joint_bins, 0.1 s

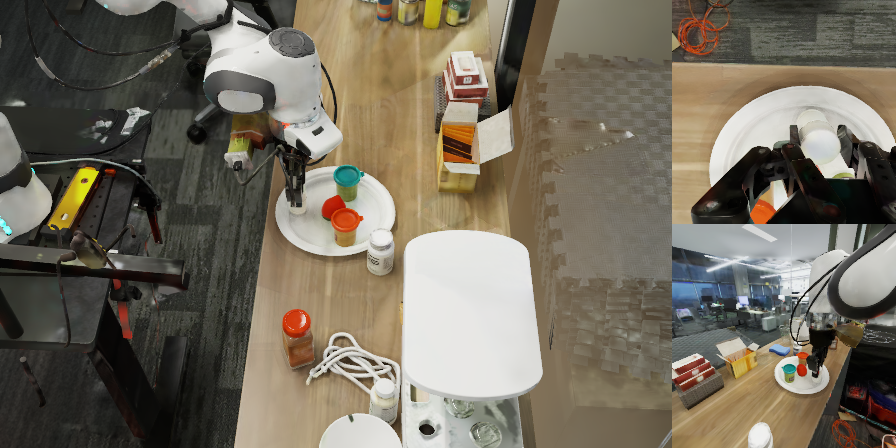R joints -2 17 2 -126 -2 142 0, 551 1 55, -3 1 -100, -1 100 1, 33. Camera 684 -959 1147, -4 63 -77, 100 6 0

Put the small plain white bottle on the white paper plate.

128 128 128 128 128 128 128 0
